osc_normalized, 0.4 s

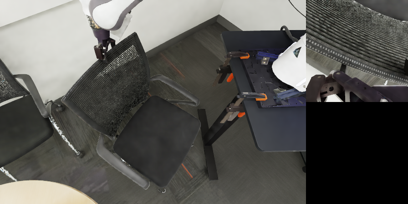R 731 -154 177, -1 2 -100, 32 95 2, 88. Camera 560 415 755, -2 -48 -87, -100 4 0

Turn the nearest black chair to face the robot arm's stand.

[0.107, 0.087, -0.010, 0.032, 0.003, 0.201, -1.00]
